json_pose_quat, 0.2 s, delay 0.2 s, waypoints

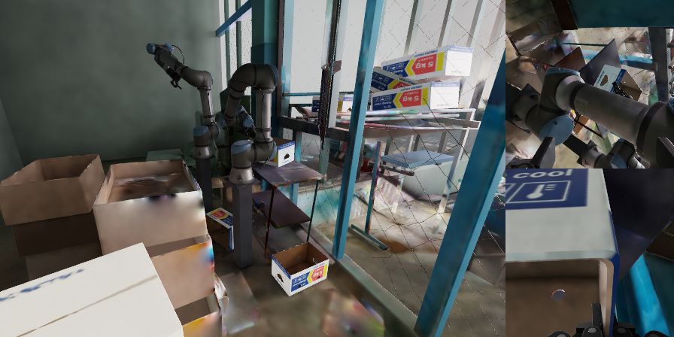R 369 65 758, 56 11 -82, -19 98 0, 5. L 5 593 1177, 47 -58 -66, 55 -40 74, 88. Camera -677 -1432 1173, 53 78 -34, 83 -56 0
{"right": {"position": [0.369, 0.065, 0.758], "rotation": [0.298, -0.089, 0.950, 0.028], "gripper": 0.005}, "left": {"position": [0.005, 0.593, 1.177], "rotation": [0.396, 0.829, 0.380, 0.104], "gripper": 0.088}}

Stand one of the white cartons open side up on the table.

{"right": {"position": [0.369, 0.065, 0.743], "rotation": [0.299, -0.087, 0.950, 0.022], "gripper": 0.000}, "left": {"position": [0.005, 0.592, 1.177], "rotation": [0.395, 0.829, 0.381, 0.105]}}
